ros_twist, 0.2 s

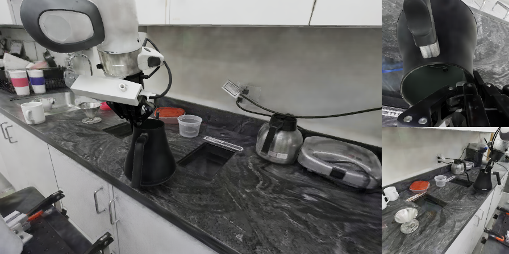R 347 -85 171, 27 15 -95, -35 94 5, 6. Camera 16 -470 380, 79 49 -38, 55 -83 7

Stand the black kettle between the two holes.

twist: {linear: {x: 0.116, y: 0.076, z: 0.000}, angular: {x: -0.01, y: 0.01, z: 0.10}}
gripper: {position: 0.000}
